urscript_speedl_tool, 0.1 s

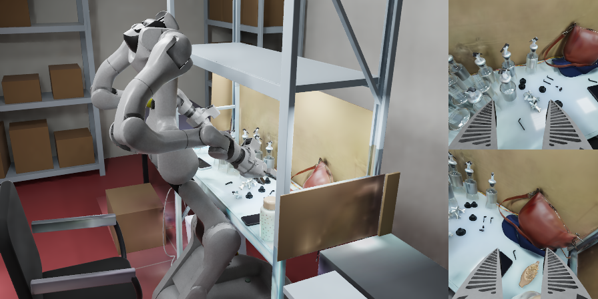R 190 705 1569, 61 63 49, 77 -29 -57, 88. L 19 700 1951, 69 71 9, 13 0 -99, 103. Camera 893, 0 34 94, 100 0 0

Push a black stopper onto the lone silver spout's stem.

speedl(in_tool([0.048, -0.160, 0.088, 0.50, 0.12, -1.12]), a=5) # right
rq_move(103) # right
speedl(in_tool([-0.054, 0.139, 0.083, -0.44, -0.23, 0.43]), a=5) # left
rq_move(53) # left
